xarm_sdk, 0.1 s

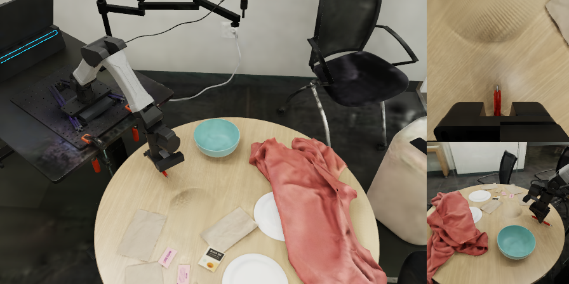R 394 -23 19, 16 -6 -98, -31 -95 0, 9. Camera 1086 -581 1070, -42 54 -73, 79 61 -1
arm.set_servo_cartesian([394.3, -23.5, 18.6, 179.8, -10.0, -17.9])
arm.set_gripper_position(106)

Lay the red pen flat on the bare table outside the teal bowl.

arm.set_servo_cartesian([392.7, -25.8, 12.1, 179.9, -9.9, -17.8])
arm.set_gripper_position(0)
